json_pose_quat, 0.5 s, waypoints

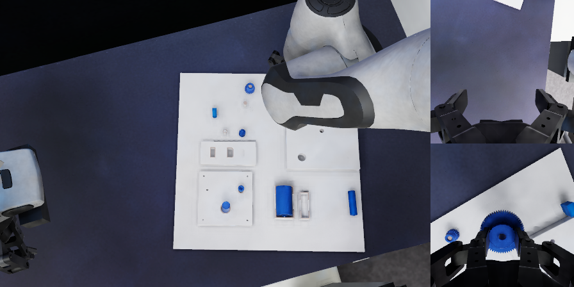R 489 -247 80, 1 -2 -100, -73 -68 1, 32. L 325 256 304, -3 -1 -100, -100 -1 3, 85. Camera 166 19 990, 27 -8 -96, -28 -96 0
{"right": {"position": [0.489, -0.247, 0.080], "rotation": [0.006, 0.917, -0.400, 0.006], "gripper": 0.032}, "left": {"position": [0.325, 0.256, 0.304], "rotation": [0.015, 0.712, -0.702, -0.006], "gripper": 0.085}}

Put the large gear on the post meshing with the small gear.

{"right": {"position": [0.506, -0.148, 0.069], "rotation": [0.000, 0.915, -0.404, -0.001], "gripper": 0.000}}
